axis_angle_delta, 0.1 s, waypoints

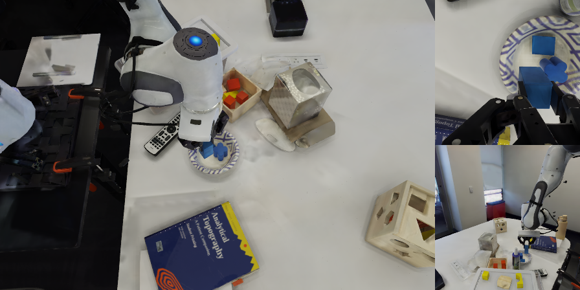R 480 -57 122, -1 -1 -100, 86 52 -1, 30. Camera 493 -391 783, 3 44 -90, 100 -8 -1

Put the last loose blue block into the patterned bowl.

position: 0.6 -0.1 -0.6; rotation: 0.66 -0.07 -0.74 1.1; gripper: 0.1
